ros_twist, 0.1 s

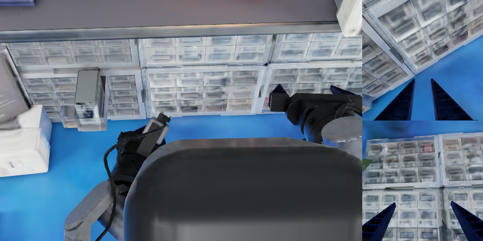R 508 -252 240, 83 -6 -56, 7 100 0, 103. L 524 59 81, 89 -25 -37, -38 -87 -33, 31. Camera -24 21 944, 55 -2 -83, -4 -100 0

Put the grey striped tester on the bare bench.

right_twist: {linear: {x: 0.000, y: 0.000, z: 0.000}, angular: {x: 0.00, y: 0.00, z: 0.00}}
right_gripper: {position: 0.103}
left_twist: {linear: {x: -0.146, y: 0.122, z: 0.172}, angular: {x: -0.56, y: -0.20, z: 0.67}}
left_gripper: {position: 0.072}
